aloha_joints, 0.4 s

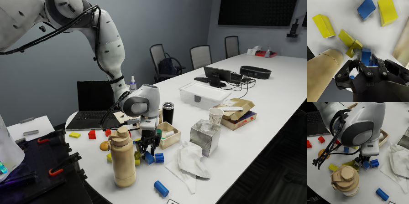R joints -1 53 -12 -113 3 158 78, 507 -149 25, -16 -11 -98, 99 -2 -16, 51. Camera 124 -655 630, 57 69 -44, 76 -64 -1
[-0.010, 0.932, -0.216, -1.969, 0.054, 2.752, 1.362, 0.58]

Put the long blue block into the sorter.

[-0.002, 0.942, -0.224, -1.954, 0.051, 2.744, 1.368, 0.00]
